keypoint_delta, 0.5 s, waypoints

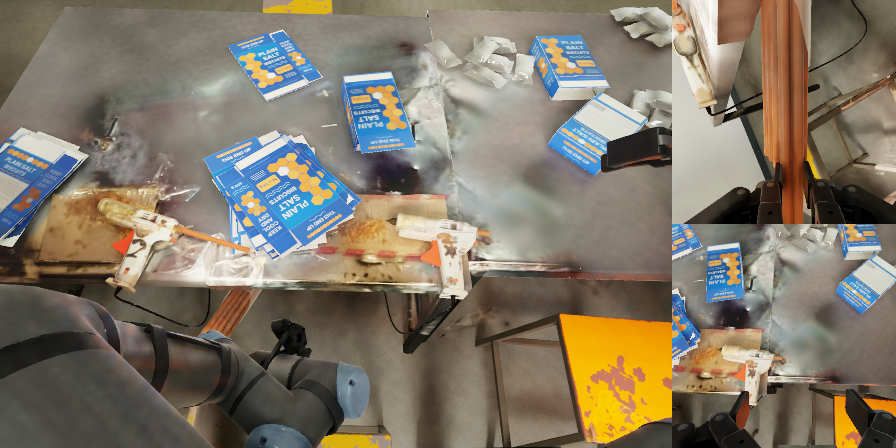R 369 364 299, -1 89 45, 100 1 1, 87. L -228 779 145, -85 49 21, 38 84 -39, 21. Camera 770, 1 86 50, 100 -1 0

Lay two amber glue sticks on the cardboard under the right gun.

L464414427514506519525543499
